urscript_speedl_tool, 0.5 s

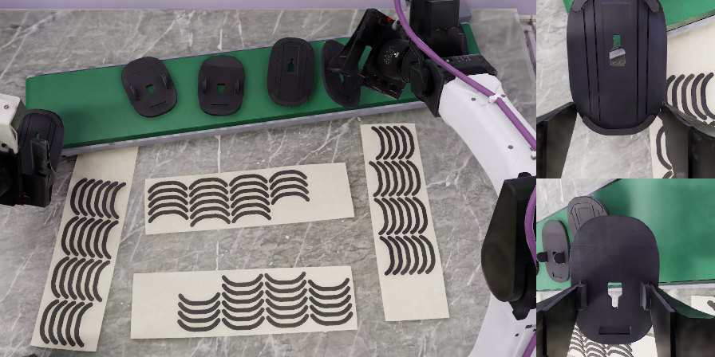R 152 736 511, -40 65 65, 83 56 -5, 64. L -358 762 336, 10 65 75, 99 4 -16, 79. Camera 863, 2 92 39, 100 -2 0

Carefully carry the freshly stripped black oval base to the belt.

speedl(in_tool([-0.045, -0.032, -0.005, 0.25, -0.05, 0.40]), a=5) # right
rq_move(110) # right
speedl(in_tool([0.095, 0.033, 0.074, 0.18, 0.01, -0.19]), a=5) # left
rq_move(63) # left
